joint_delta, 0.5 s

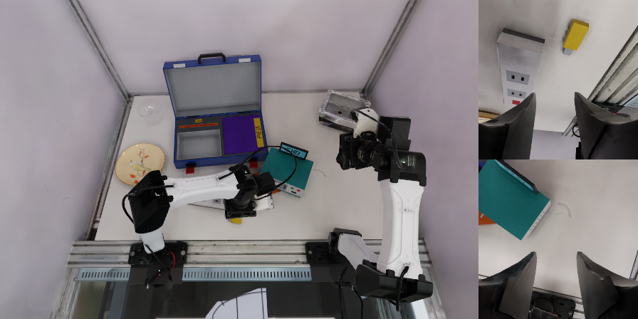R joints -9 57 76 -67 -16 -16, 224 -304 280, 68 17 -71, 24 -97 -1, 43. L joints -68 104 78 -68 -6 16, 132 59 86, 8 9 -99, -99 -10 -9, 41. Camera -179 -3 962, 50 3 -86, 0 -100 -3

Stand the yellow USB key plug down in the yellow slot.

R497507520479488491501 L455602575468514543501
